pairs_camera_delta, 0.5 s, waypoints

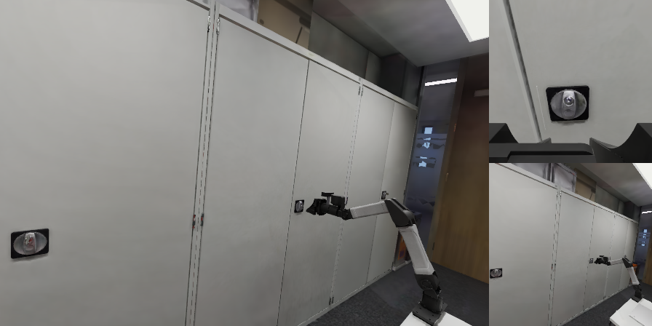R 429 311 1340, -56 -7 82, 82 9 57, 55. Camera 619, 10 -99 -8

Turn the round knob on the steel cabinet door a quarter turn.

position x=+8 y=-18 z=-14 rotation rx=+1.2 ry=+0.0 rz=+1.0 grip=-1
